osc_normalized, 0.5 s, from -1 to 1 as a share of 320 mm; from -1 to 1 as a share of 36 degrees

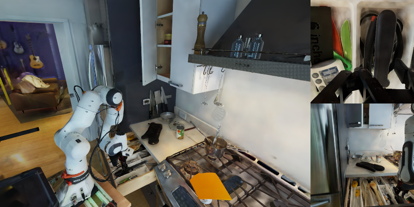R 327 22 -90, -1 0 -100, 33 94 -1, 46. Camera -207 -775 867, 70 60 -38, 65 -76 0

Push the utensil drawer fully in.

[-0.005, 0.041, 0.161, -0.006, -0.007, 0.170, -0.04]
